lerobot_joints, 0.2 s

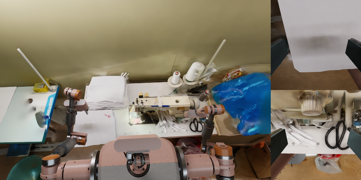R joints 121 -74 -80 -121 20 137 0, 373 -410 176, 28 1 -96, 1 -100 0, 78. L joints -120 -87 102 -111 -16 140 -20, 443 407 169, -4 -2 -100, -1 -100 2, 78. Camera -95 10 1301, 54 -2 -84, -5 -100 -1
{"right_j1.pos": 121.1, "right_j2.pos": -73.7, "right_j3.pos": -79.6, "right_j4.pos": -121.2, "right_j5.pos": 19.5, "right_j6.pos": 137.4, "right_j7.pos": -0.4, "right_grip.pos": 100, "left_j1.pos": -119.7, "left_j2.pos": -86.8, "left_j3.pos": 102.4, "left_j4.pos": -110.9, "left_j5.pos": -15.6, "left_j6.pos": 140.4, "left_j7.pos": -20.1, "left_grip.pos": 100}

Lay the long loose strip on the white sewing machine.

{"right_j1.pos": 120.7, "right_j2.pos": -73.6, "right_j3.pos": -79.6, "right_j4.pos": -121.1, "right_j5.pos": 19.9, "right_j6.pos": 136.9, "right_j7.pos": -0.7, "right_grip.pos": 100, "left_j1.pos": -119.7, "left_j2.pos": -86.8, "left_j3.pos": 102.4, "left_j4.pos": -110.9, "left_j5.pos": -15.6, "left_j6.pos": 140.4, "left_j7.pos": -20.2, "left_grip.pos": 100}
